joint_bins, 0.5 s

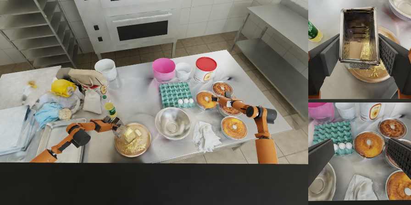R joints 112 -78 -85 -77 18 53 -9, 621 -393 376, 75 2 -66, 0 -100 -3, 72. L joints -85 -72 126 -101 -8 51 -7, 483 261 274, 49 -32 -81, -54 -84 1, 45. Torso joints 390. Base. Camera 56 -1 1123, 57 2 -82, 1 -100 -2

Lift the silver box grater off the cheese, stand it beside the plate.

128 128 128 128 128 128 128 254 163 108 80 129 174 118 86 118 128 128 128 128
